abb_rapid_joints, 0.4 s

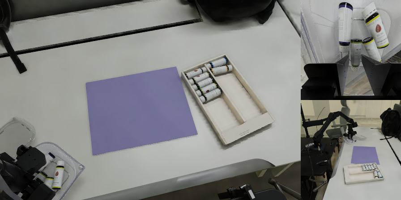R joints 43 138 102 -56 0 90, 324 303 18, -2 -2 -100, -74 -67 3, 30. Camera 152 3 747, 44 -10 -89, -24 -97 -1
MoveAbsJ [42.9,137.8,102.4,-56.1,-0.1,90.4], vmax, fine, tool0;
g_MoveTo 29.9;

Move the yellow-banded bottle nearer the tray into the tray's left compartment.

MoveAbsJ [42.5,134.4,107.4,-64.7,0.4,81.8], vmax, fine, tool0;
g_MoveTo 30.4;
